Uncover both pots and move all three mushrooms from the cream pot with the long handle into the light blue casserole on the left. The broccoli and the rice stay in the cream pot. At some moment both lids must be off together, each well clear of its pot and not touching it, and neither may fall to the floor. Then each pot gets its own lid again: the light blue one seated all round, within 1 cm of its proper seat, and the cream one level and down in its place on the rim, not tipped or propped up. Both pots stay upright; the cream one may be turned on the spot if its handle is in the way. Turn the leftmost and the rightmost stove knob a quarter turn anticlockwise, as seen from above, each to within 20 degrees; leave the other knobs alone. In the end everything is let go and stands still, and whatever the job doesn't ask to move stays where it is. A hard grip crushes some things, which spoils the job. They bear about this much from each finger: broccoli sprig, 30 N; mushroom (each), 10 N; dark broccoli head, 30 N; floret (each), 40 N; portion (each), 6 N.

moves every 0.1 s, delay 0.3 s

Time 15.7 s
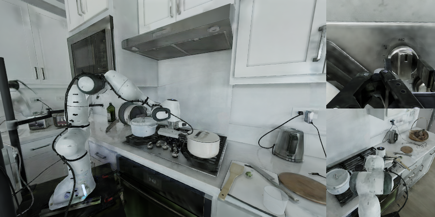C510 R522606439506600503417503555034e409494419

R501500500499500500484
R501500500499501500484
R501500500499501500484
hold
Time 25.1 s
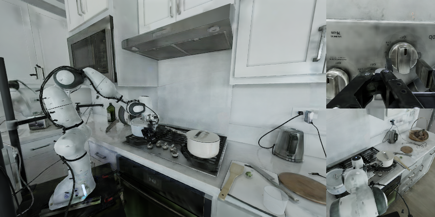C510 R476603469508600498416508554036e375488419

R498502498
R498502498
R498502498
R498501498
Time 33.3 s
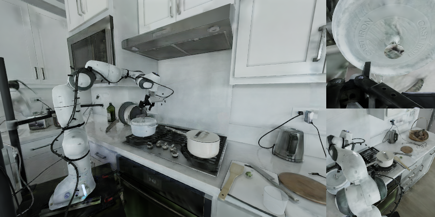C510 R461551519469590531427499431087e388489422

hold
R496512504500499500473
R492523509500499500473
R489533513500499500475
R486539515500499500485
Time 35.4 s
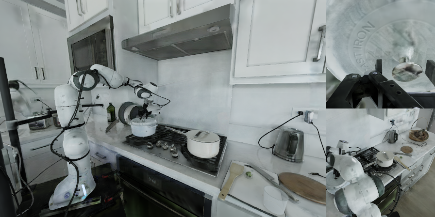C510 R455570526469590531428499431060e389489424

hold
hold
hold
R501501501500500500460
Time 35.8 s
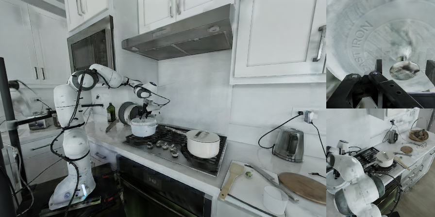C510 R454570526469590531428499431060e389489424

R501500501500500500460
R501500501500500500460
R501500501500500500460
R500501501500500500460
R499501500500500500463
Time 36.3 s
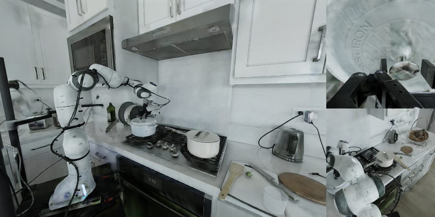C510 R454570526469590531428499431044e389489424

R500501500500500500463
R500501500500500500463
hold
hold
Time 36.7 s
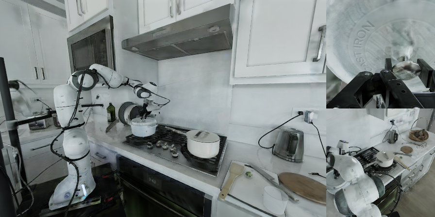C510 R455570526470590532428500431037e389489424

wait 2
R500492500
R500483500
R500474500
R500465500
R513461507500504500490
R528457514500508500490
R550460525500515499490
R566465532500519499490
R577472538500522499490
R583477542501524499490
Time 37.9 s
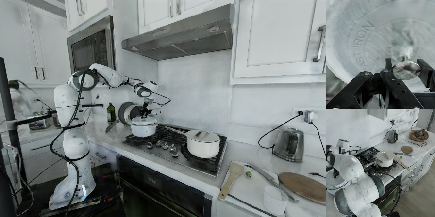C510 R457567527470590532425499433037e390489425

R585479544501524499490
R584479545501524499490
R582478544501523499490
R580477544502523498490
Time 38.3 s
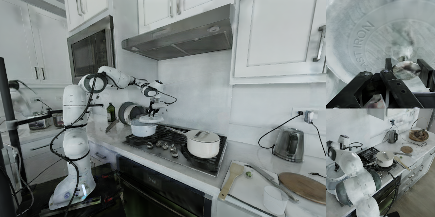C510 R475566535477590537414498450037e401493432

R579477543502523498490
R578478543502523498490
R571488539502521498490
R564499536502519497490
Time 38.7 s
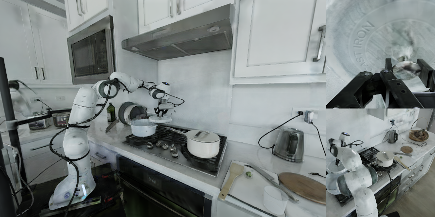C510 R498569547486590541404497472037e416503442

R547512528501513497490
R533520520501508497490
R521519514502505497490
R514514510502504497490
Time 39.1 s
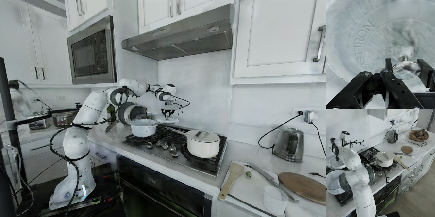C510 R515576555493590542401497489037e425514449

R510506507502503497490
R507501504502502497490
R506494504503502497490
R506490503503501496490
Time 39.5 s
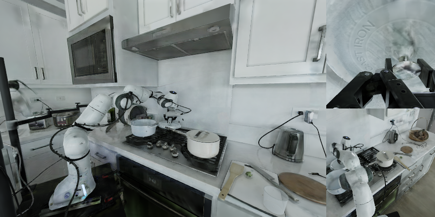C510 R518591557494591541400496492037e429520453

R504491502503501498490
R502495502
R500499501
R500503501
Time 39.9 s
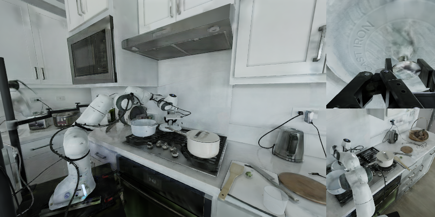C510 R520595558496591542400499493037e430521454

R500503501
R500502501
R500502502
R500502502
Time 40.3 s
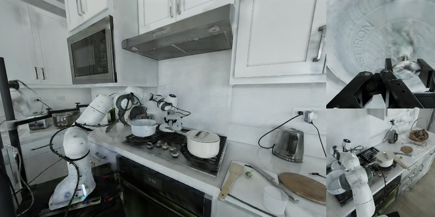C510 R520595558497590542400500492037e430521454

R500502502
R500502502
R500502502
R500502502
R500498502501501500520
R500494502501501500520
R501477498501501500520
R501460494501501501515
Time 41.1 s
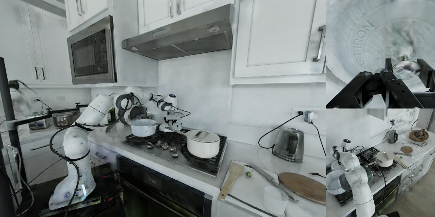C510 R520595558497590542400500492037e430521454

R503445484501503501506
R504438474499504502500
R509443456497510502500
R515451443495516502500
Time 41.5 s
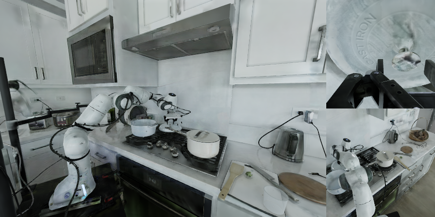C510 R520588558498590544400502493057e429518452

R519462431494521502500
R518469424493523502500
R516474421492524502500
R515475421492524502500
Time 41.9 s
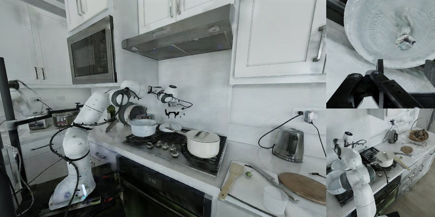C510 R525573549503589545400502502057e426513447

R514476422492524502500
R514478422492524502500
R514482421493522503500
R514484421494520504500
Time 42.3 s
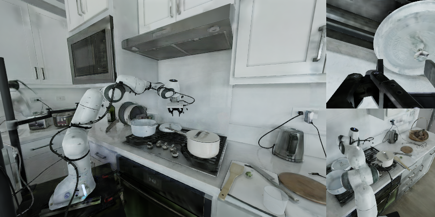C510 R533564528512591539403502525057e422506440

R514488420495517504500
R515490420496516504500
R515494420496515504500
R515496421496514505500
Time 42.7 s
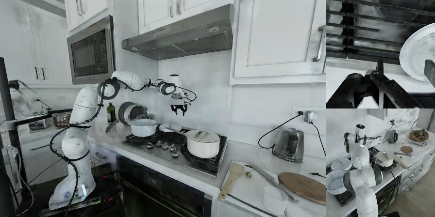C510 R541557503519593531411503546057e418501433

R514497423496514505500
R515497424496514505500
R516496425497514504500
R517494426497514504500
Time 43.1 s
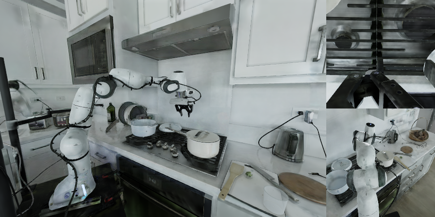C510 R547555482520594527417502556057e418500429

R518493426497514504500
R519493427497514505500
R522494428497514505500
R525496428497514505500
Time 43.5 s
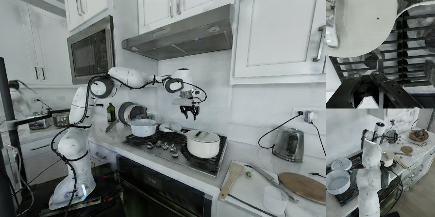C510 R553555456521595522426501568057e420500423

R521498451498510504500
R515500474499507503500
R509500494499504502500
R505500502499502502500
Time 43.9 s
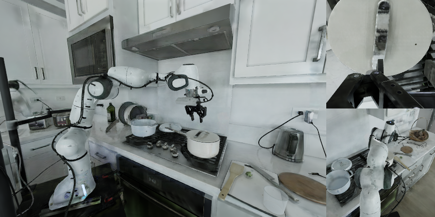C510 R558553434521596517435501576057e423502420

R503499502499502502500
R502499501499502502500
R503499500
R502499499
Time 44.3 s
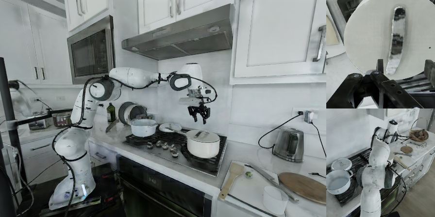C510 R560553432521596517436500577057e426503419

R502500498
R501500497
R500500497
R499500497
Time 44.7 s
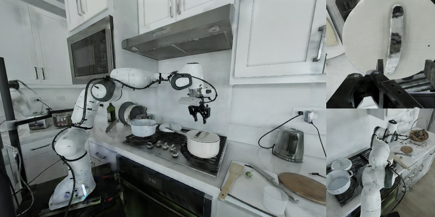C510 R560553433520597517437499578057e427504419

R499500498
hold
hold
hold
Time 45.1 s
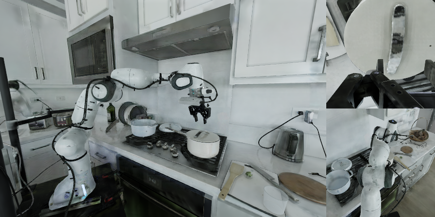C510 R561553432520597516438500578057e427505419

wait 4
R503514503501501500494
R507529506501501500494
R510541509500502500495
R514548511
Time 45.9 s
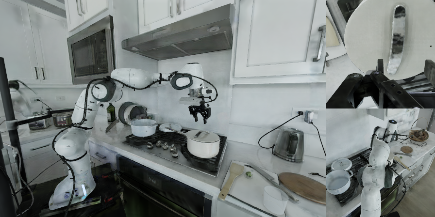C510 R560553432520597516438500578056e428505420

R513544510
R512536508
R508522505
R505510503
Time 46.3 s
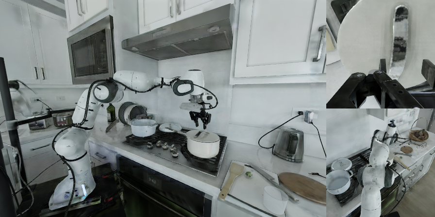C510 R563565435518597516438499579051e429506420

R503503502
R503500502
R502500502
R501501502
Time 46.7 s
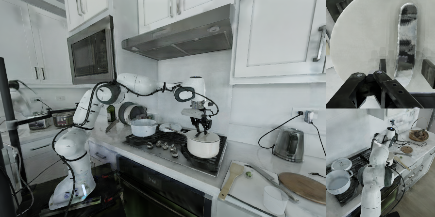C510 R564571436518597515438499579051e431508421

hold
hold
R498499499
R498498499
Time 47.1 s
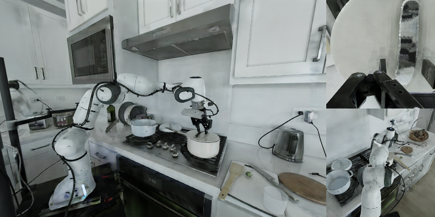C510 R565571436520597515439500579051e431508421

R498498500
R498498500
hold
hold
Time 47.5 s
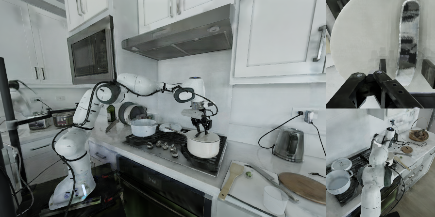C510 R565571436520597515439501579051e431508421

hold
hold
hold
hold
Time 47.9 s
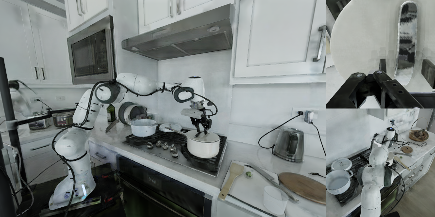C510 R564571436520597515439500579051e430507421

R501500500500500500460
R501500500500500500460
R501500500500500500460
R501500500500500500461
R501500500500500500470
R501501501500500500477
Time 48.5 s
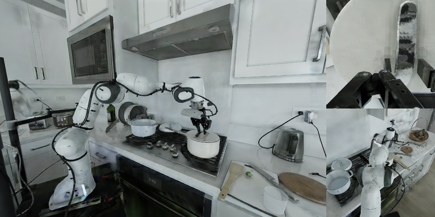C510 R564571436520597515439500579030e430507421

R501501501500500500477
R501501501500500500477
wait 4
R501489501
R501478501
R499467507
R498458512
R493463532
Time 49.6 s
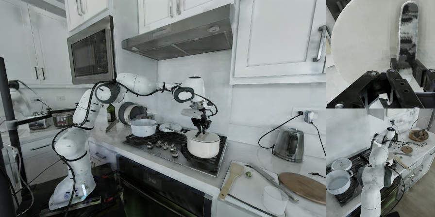C510 R564571436520597516439500579023e430507421

R488473550
R483483563
R479488568
R478489566
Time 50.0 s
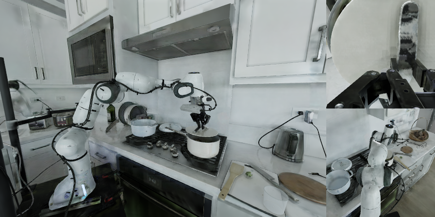C510 R563563444520596517439499579023e430507423

R479489563
R480489561
R481489560
R482490560499501498490
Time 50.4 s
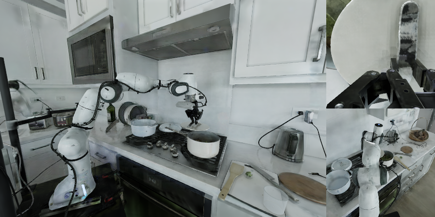C510 R557563468518597517438498578023e428507429

R483490561499501497490
R487502554499502497490
R492514547499502497490
R499531527499502497490
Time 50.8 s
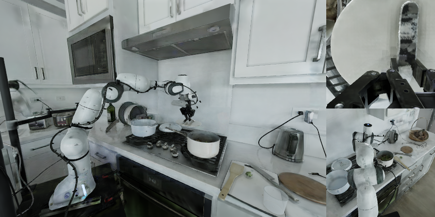C510 R550563489517597517438497578023e426507435

R504542511498502498490
R506548498498502498490
R506548493499502498490
R504541494499501497490
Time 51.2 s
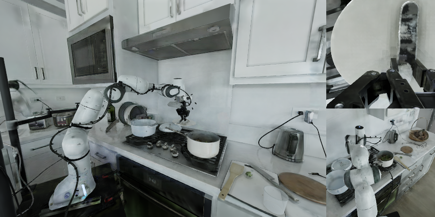C510 R546571503518597517438498578023e425508439

R503533495
R502525496
R502519497
R502513497
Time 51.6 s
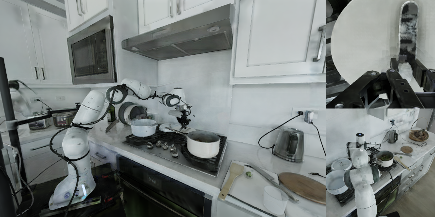C510 R547589502518597516439498579023e427510441

R503510497
R503507497
R504507497
R502505497
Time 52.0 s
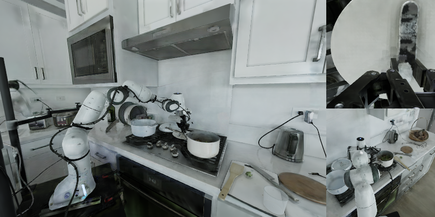C510 R547596502519597516439499580023e428511441

R501504497
R501504497
R501503497
R501503496
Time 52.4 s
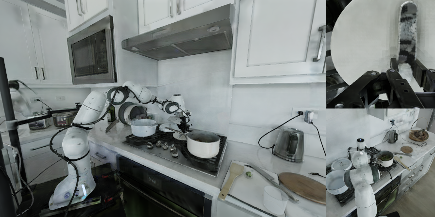C510 R548598502520597516440499580023e428511441

R501503496
R500503497
R500503497
R500503497
R500503497
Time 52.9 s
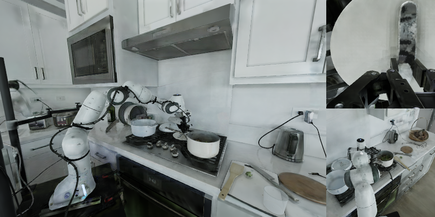C510 R548598502520597516439499579023e428511441

R500503497
R500503497
R500499497499500500525
R500495497499500500525
